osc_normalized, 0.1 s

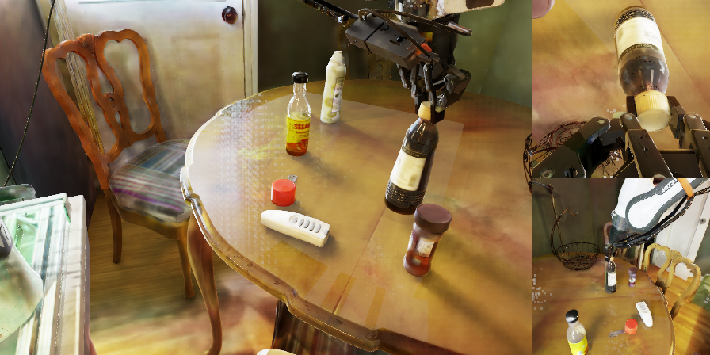R 690 6 222, 32 2 -95, 1 100 3, 33. Camera 224 -419 456, 32 78 -55, 93 -37 1

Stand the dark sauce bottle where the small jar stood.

[-0.032, 0.029, -0.011, 0.000, 0.000, 0.000, 1.00]
